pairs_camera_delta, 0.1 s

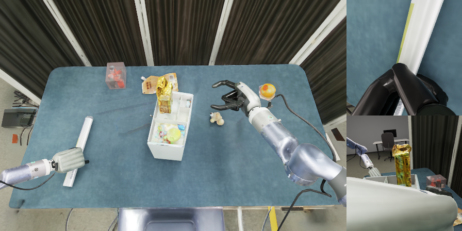R 133 -62 609, -98 -8 17, 15 -87 47, 70, tips -27 91 121, -44 149 130, -36 79 73, -54 75 74, -70 76 61. L -424 200 822, -37 38 85, 92 2 39, 37, tips 17 99 112, 39 132 133, 40 84 70, 54 79 61, 67 79 52. Camera 854, 0 -40 -91

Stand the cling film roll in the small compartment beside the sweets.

R: position x=+0 y=+0 z=+0 grip=+6 thumb thumb_x=+0 thumb_y=+0 thumb_z=+0 index index_x=+0 index_y=+0 index_z=+0 | L: position x=+0 y=-2 z=-2 rotation rx=+0.1 ry=+0.0 rz=+0.0 grip=-37
